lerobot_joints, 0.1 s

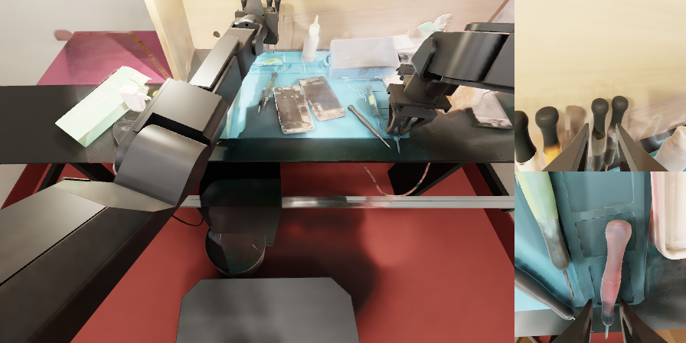R joints -77 47 98 -91 -103 -51 69, 556 -289 19, -11 2 -99, -14 -99 -1, 27. L joints 53 7 -21 39 19 -3 -7, 856 -10 118, 92 -37 -9, -36 -93 11, 26. Torso joints 120. Base. Camera 219 26 419, 50 0 -86, -1 -100 -1
{"right_j1.pos": -77.4, "right_j2.pos": 47.1, "right_j3.pos": 98.0, "right_j4.pos": -91.4, "right_j5.pos": -103.0, "right_j6.pos": -50.9, "right_j7.pos": 68.8, "right_grip.pos": 27, "left_j1.pos": 52.9, "left_j2.pos": 6.8, "left_j3.pos": -21.3, "left_j4.pos": 39.2, "left_j5.pos": 19.2, "left_j6.pos": -2.5, "left_j7.pos": -6.8, "left_grip.pos": 26, "t1.pos": 120.0, "forward.pos": 0.0, "left.pos": 0.0, "turn_left.pos": 0.0}

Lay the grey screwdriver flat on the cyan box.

{"right_j1.pos": -77.4, "right_j2.pos": 47.1, "right_j3.pos": 98.1, "right_j4.pos": -91.4, "right_j5.pos": -103.0, "right_j6.pos": -50.7, "right_j7.pos": 68.5, "right_grip.pos": 26, "left_j1.pos": 54.2, "left_j2.pos": 6.7, "left_j3.pos": -21.7, "left_j4.pos": 36.8, "left_j5.pos": 19.3, "left_j6.pos": -2.9, "left_j7.pos": -6.0, "left_grip.pos": 26, "t1.pos": 120.0, "forward.pos": -0.2, "left.pos": 0.0, "turn_left.pos": 0.0}
